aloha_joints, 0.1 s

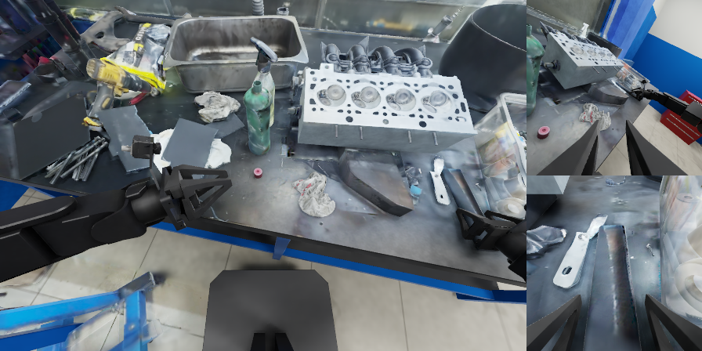R joints 28 30 -33 -87 -35 26 17, 385 -529 17, 87 -7 -49, -8 -100 0, 71. L joints 24 -64 -66 126 72 -10 7, 383 96 216, 39 -92 -6, -81 -37 45, 28. Torso joints 13. Base. Camera 219 24 515, 50 0 -87, 0 -100 -1
[0.418, -1.122, -1.147, 2.206, 1.262, -0.167, 0.116, 0.28, 0.495, 0.527, -0.583, -1.516, -0.608, 0.449, 0.301, 0.71, 0.013, 0.000, 0.000, 0.000]

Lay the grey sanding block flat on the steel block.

[0.418, -1.122, -1.147, 2.206, 1.262, -0.167, 0.116, 0.30, 0.496, 0.531, -0.581, -1.512, -0.608, 0.447, 0.300, 0.31, 0.013, 0.000, 0.000, 0.000]
